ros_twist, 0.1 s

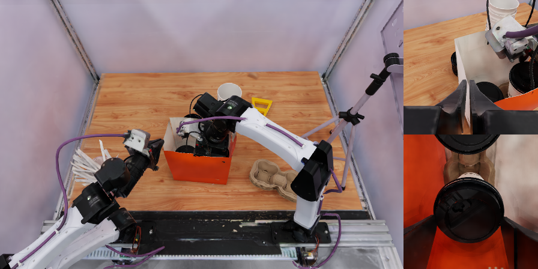R 236 -10 180, 4 31 -95, 99 -11 1, 77. L 212 162 283, 90 -44 -5, -44 -90 3, 3. Camera -166 22 945, 52 2 -85, 0 -100 -2

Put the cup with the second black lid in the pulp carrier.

right_twist: {linear: {x: -0.009, y: -0.012, z: -0.010}, angular: {x: 0.02, y: 0.03, z: 0.01}}
right_gripper: {position: 0.075}
left_twist: {linear: {x: -0.002, y: -0.006, z: 0.000}, angular: {x: 0.00, y: 0.00, z: 0.00}}
left_gripper: {position: 0.003}
